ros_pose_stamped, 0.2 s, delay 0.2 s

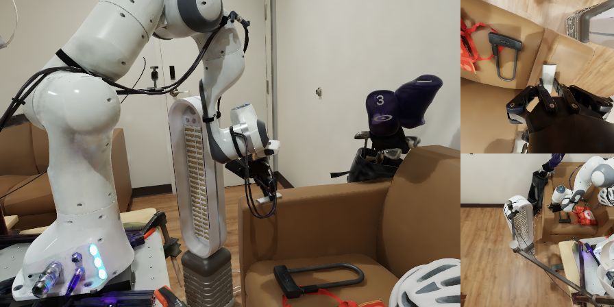R 531 304 20, 29 3 -96, -15 99 -2, 31. Camera 112 -625 485, 28 92 -28, 95 -31 -5
pose: {position: {x: 0.5310, y: 0.3035, z: 0.0204}, orientation: {x: -0.075, y: 0.986, z: 0.003, w: 0.149}}
gripper: {position: 0.0307}

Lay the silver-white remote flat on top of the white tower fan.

pose: {position: {x: 0.5275, y: 0.3102, z: 0.1133}, orientation: {x: -0.156, y: 0.976, z: 0.015, w: 0.148}}
gripper: {position: 0.0000}
